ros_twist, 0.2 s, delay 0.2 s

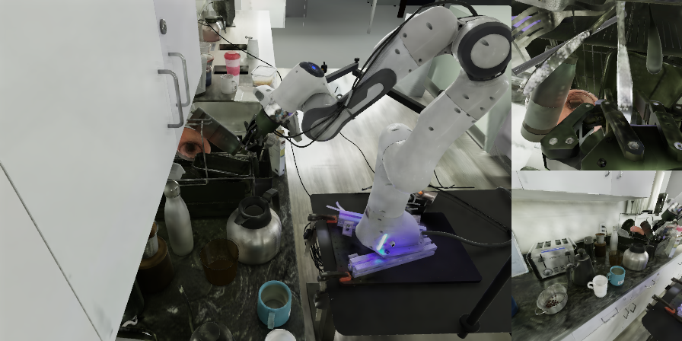R 451 -140 373, 54 -16 -83, -3 98 -21, 36. Camera 424 780 993, -1 -79 -62, -100 1 0

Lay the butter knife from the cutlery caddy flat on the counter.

twist: {linear: {x: 0.002, y: 0.001, z: 0.000}, angular: {x: -0.01, y: 0.00, z: 0.01}}
gripper: {position: 0.000}
